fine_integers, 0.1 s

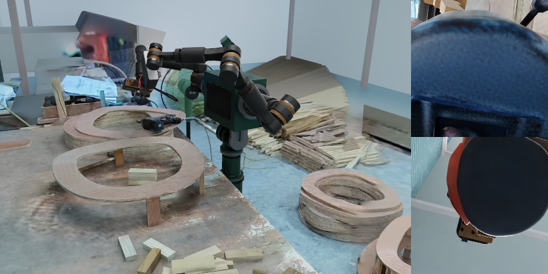R 444 -109 459, 14 92 36, -94 24 -25, 72. L 440 -39 479, -9 -78 -62, 8 62 -78, 63. Base. Head -25 40. Camera 989 1625 841, -43 -84 -34, -89 46 0
44369,-10874,45950,-9492,8391,10032,7188,43950,-3925,47904,-1704,-27852,13403,6333,0,0,0,-4360,6957

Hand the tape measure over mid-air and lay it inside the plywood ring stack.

43929,-10712,44242,-8542,8083,11266,7187,43928,-3929,47914,-1711,-27863,13420,2226,1,-1,-4,-4352,6962
